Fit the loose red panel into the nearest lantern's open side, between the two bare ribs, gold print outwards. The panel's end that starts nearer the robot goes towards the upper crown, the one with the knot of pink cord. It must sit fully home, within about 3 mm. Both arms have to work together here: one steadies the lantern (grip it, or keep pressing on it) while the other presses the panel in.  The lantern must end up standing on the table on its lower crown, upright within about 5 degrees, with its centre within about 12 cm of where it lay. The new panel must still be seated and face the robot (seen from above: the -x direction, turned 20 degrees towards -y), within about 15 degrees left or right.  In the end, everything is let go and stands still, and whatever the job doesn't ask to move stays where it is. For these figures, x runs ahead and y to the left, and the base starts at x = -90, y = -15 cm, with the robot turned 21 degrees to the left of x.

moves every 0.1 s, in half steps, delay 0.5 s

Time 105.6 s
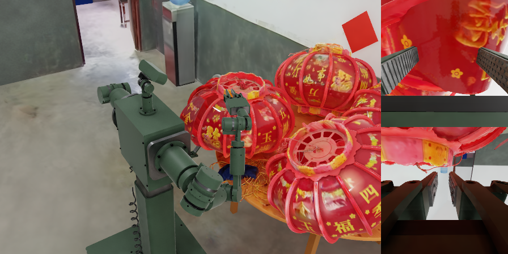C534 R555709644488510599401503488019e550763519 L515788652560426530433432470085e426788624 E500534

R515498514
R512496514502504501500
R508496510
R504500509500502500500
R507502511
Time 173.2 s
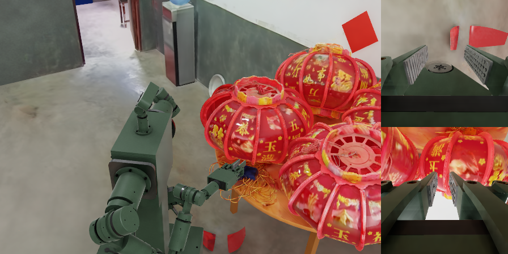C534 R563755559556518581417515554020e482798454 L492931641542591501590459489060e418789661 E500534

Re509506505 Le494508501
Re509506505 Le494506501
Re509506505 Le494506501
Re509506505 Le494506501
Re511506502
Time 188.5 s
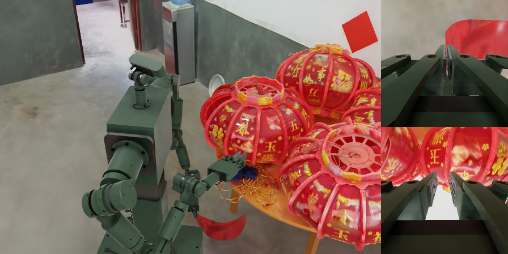C534 R563740559556518581417515554020e470771448 L515937642525597502597475492001e485777647 E562560

R500464500e503464500 L500464500e500464500
R502464499e503464500 L500464500e500464500
R502466499e501464502 L500466500e500466500
R500466500e501464502 L500466500e500466500
R500464500e503464500 L500464500e500464500
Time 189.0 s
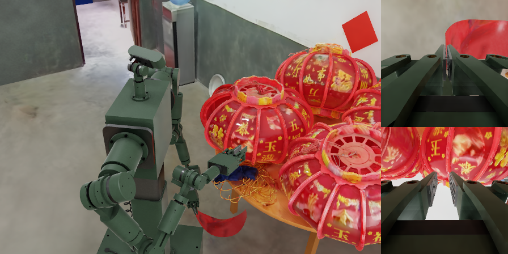C534 R563732559556518581417515554020e470763448 L515929642525597502597475492001e485769647 E562560

R500464500e503464500 L500464500e500464500
R500464500e501464502 L500466500e500466500
R500464500e501464502 L500466500e500466500
R500464500e501464502 L500464500e500464500
R500464500e501464502 L500464500e500464500
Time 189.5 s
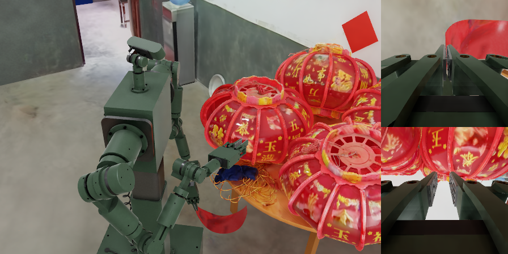C534 R563724559556518581417515554020e470755448 L515920642525597502597475492001e485761647 E562560

R500466500e503464500 L500464500e500464500
R500466500e503464500 L500464500e500466500
R500466500e503464500 L500466500e500466500
R500470500e504470502 L500472500e500472500
R500484500e501484502 L500484500e500484500
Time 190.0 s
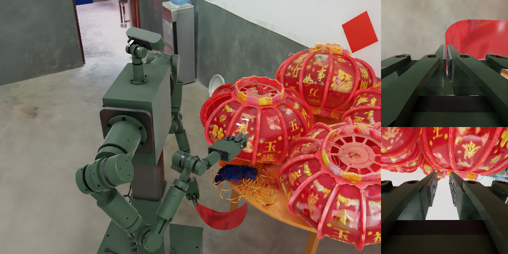C534 R563715559556518581417515554020e470746448 L515911642525597502597475492001e485752647 E562560

R500494500e501494502 L500494500e500494500
Re501498502 Le500498500
Re501498502 Le500498500
Re501498502 Le500498500
hold
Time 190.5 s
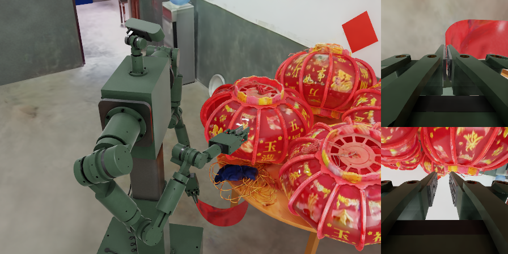C534 R563708559556518581417515554020e470739448 L515904642525597502597475492001e484745647 E562560

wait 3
B501498506
B502497511
B502496516
B502495519
B501495520
B501495521
B501495521
B501495521
B500495521
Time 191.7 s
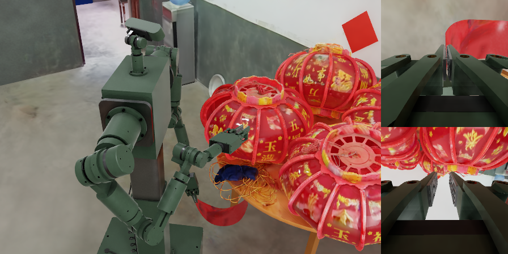C534 R563708560554518582416515552020e472739448 L514904642525597502597475494001e483745647 E562560

B500494521
B500494521
B501494521
B501495521
B501495521
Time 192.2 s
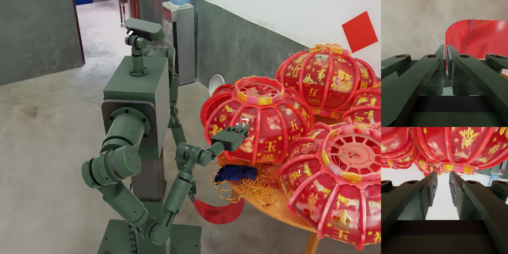C534 R563708564550518585414515548020e478739448 L509904644525597504597475498001e479745647 E562560

B500495521
B500494521
B500494521
B500494521
B501495521
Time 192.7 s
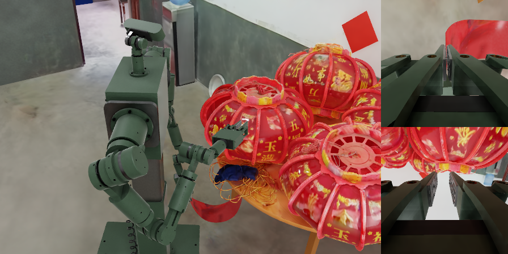C534 R562708569546518587411515543020e483739448 L504904646525597505597475504001e473745647 E562560

B501495521
B501495521
B500495521
B500495521
B500495521
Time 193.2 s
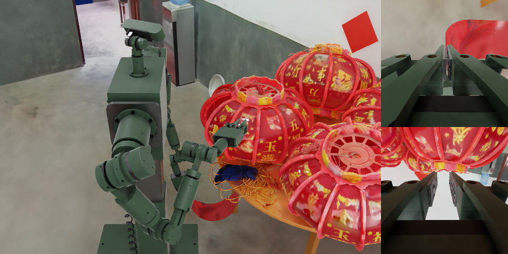C534 R561708573541518589409515539020e488739449 L499904647524597506597475508001e469745647 E562560

B500494521
B500494521
B501494521
B501495521
B501495521
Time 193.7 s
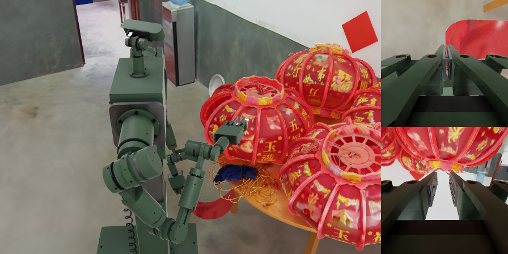C534 R560708577537518591407515535020e493739449 L495904648524597507596475513001e465745646 E562560

B500495521
B500495522
B500495522
B500495521
B501494521
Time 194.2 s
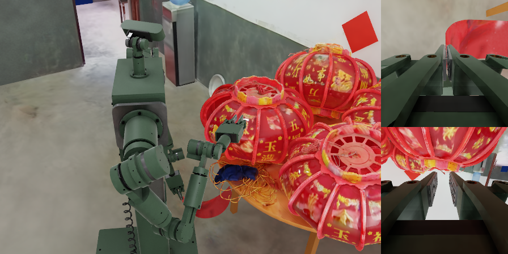C534 R559708581532518593406515530020e498739450 L490904649524597508595475518001e459745646 E562560

B501494521
B501494521
B500495521
B500495521
B500495521
